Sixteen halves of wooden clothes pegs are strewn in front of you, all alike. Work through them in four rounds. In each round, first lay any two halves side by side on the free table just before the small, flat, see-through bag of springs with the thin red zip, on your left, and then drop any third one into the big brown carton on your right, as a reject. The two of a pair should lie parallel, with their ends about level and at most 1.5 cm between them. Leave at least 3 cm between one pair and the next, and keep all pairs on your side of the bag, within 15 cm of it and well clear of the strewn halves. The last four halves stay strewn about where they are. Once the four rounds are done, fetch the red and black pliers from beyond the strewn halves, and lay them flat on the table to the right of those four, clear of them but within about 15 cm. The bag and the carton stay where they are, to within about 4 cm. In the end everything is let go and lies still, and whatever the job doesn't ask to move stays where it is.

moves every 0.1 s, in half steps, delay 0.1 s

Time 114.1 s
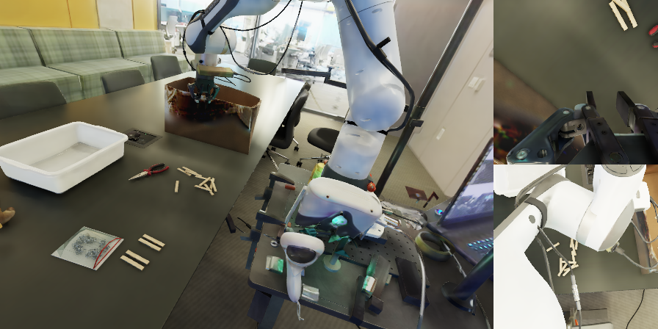C530 R467591502500600499411499455027e538472423

R485528446506510499500
R482530443506510499500
R481530441506512499500
R479536431506512499500
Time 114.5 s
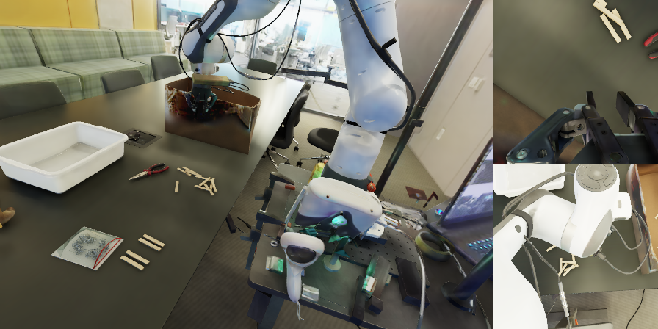C530 R466597493500600499409500460027e537471419

R478526446506510499500
R477530442504510499500
R477532440504510501500
R473538432504512501500
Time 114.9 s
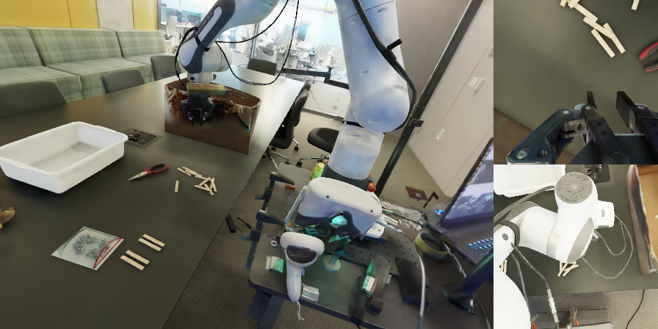C530 R465603483501600500407501464027e536471416

R474530445504510501500
R471532439502510501500
R470536437502510501500
R468544430502512501500
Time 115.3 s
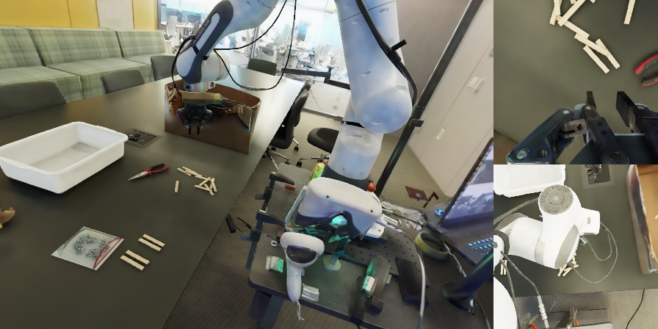C530 R464609474502600500405502469027e534471413

R468538444502510501500
R465542441502510501500
R462548439502510501500
R463554431502512501500
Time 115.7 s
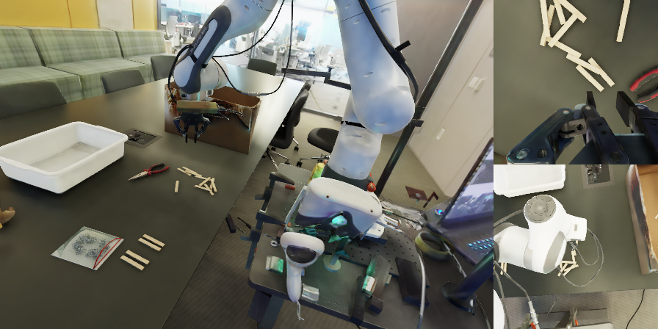C530 R463614464502600501404502473027e532471410

R464546445502510501500
R463552443500510502500
R463556441501510504500
R461562433501510504500
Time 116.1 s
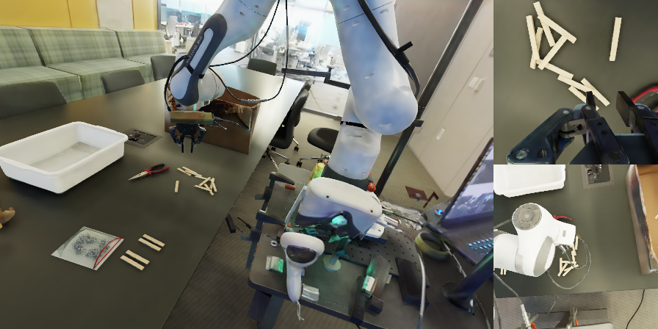C530 R461620454502600501403502477027e529473407

R464552447502508501500
R463562449502506501500
R462572454500508502500
R463574458500508502500
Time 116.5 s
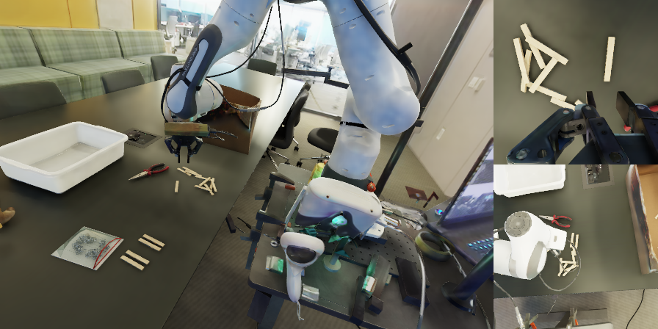C530 R460627446502600501402502480027e525476405

R464582463500508502500
R462582472500506502500
R460568481
R460562489
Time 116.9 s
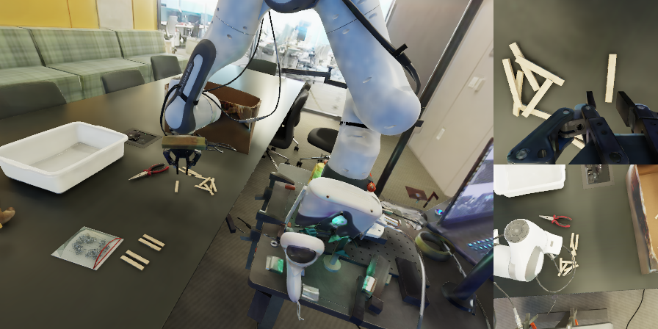C530 R460637441502600501402503483027e521481404

R459556493
R460546495
R460544495
R462540495
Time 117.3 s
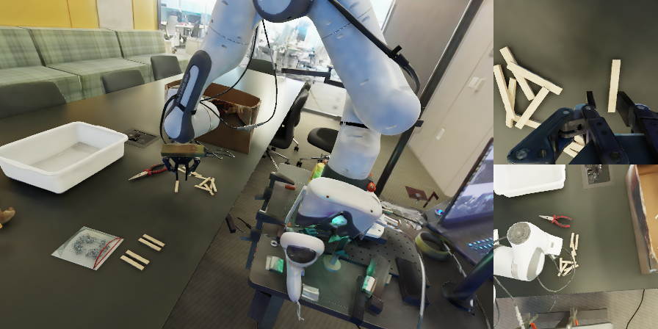C530 R460643440503600502401503483027e518486404

R462536495
R462536495
R462536495
R464534494
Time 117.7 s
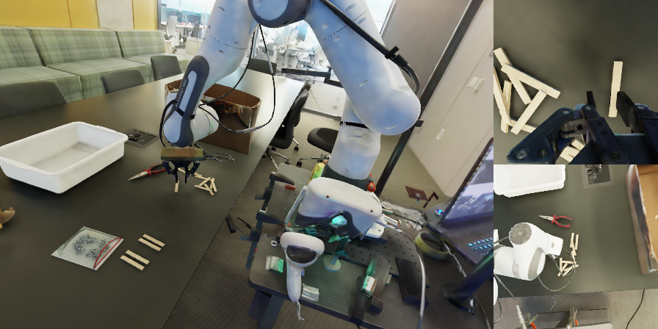C530 R460646440503600502401503483027e516488404

R464532494
R464530494
R464528494
R464524494497504505500
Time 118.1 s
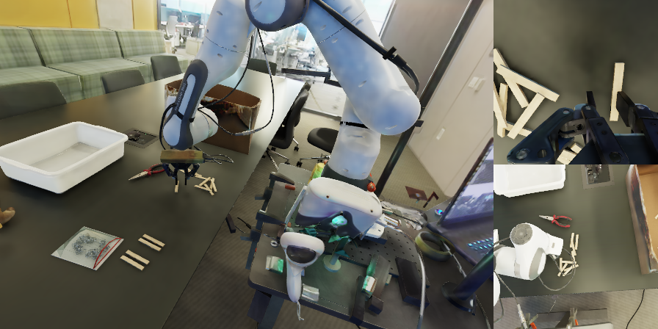C530 R460648440503600503401503483027e515490404

R466520494497504505500
R466518494
R466516494
R466516494
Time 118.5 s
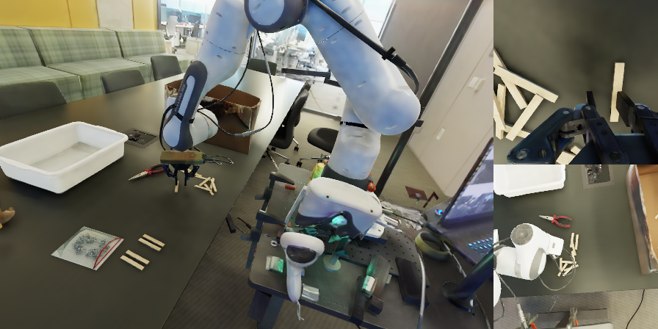C530 R459649440502600503401503484027e515491405

R470516495
R477512499
R488508501
R494502501
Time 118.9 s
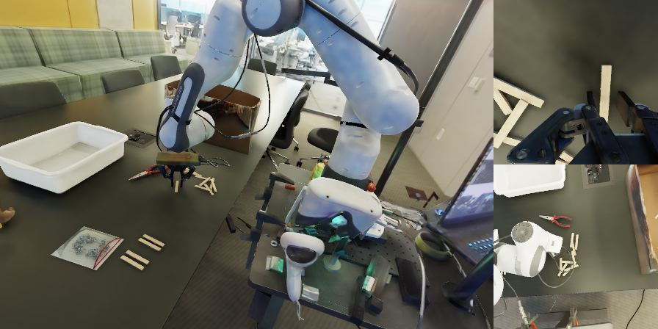C530 R456651440501600501401501485027e514493406

hold
R501496498
R503496497
R506496499
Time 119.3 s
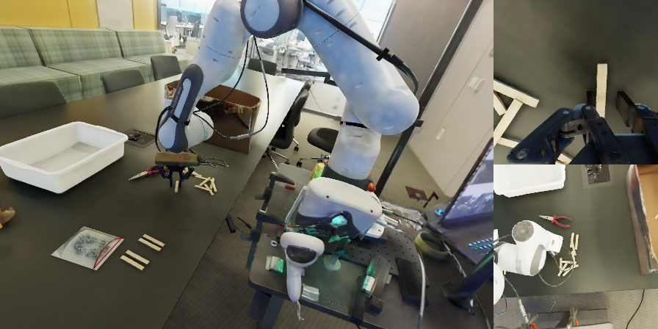C530 R455651440500600501401501485027e514494406

R506496499
R506496499
R506496499
R506496499
R506496499
R506496499
R504496499
R504496499
R504496499
R504496499
R502496500
R500496500
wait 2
